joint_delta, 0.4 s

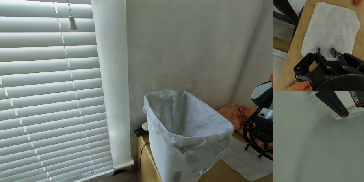R joints -24 30 -5 -118 22 134 23, 481 -225 14, -8 29 -95, 94 33 3, 46. Camera 256 429 506, 88 -27 -39, -29 -96 -1

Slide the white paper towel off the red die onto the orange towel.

R494520490520478487484501
